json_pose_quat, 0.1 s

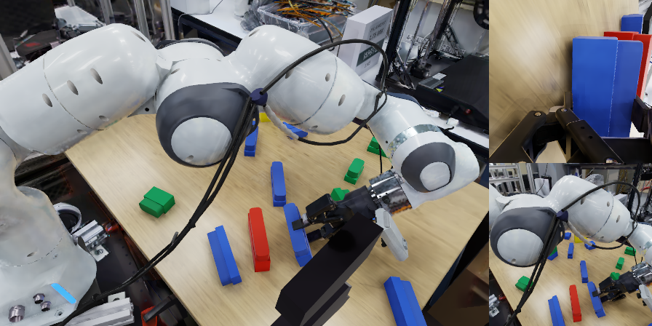R 471 -204 37, -75 38 -55, -49 25 84, 57. Camera 138 -487 624, 40 62 -68, 84 -54 0
{"arm": {"position": [0.471, -0.204, 0.037], "rotation": [0.248, 0.460, -0.749, -0.406], "gripper": 0.057}}

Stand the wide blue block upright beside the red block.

{"arm": {"position": [0.471, -0.205, 0.038], "rotation": [0.251, 0.462, -0.747, -0.407], "gripper": 0.018}}
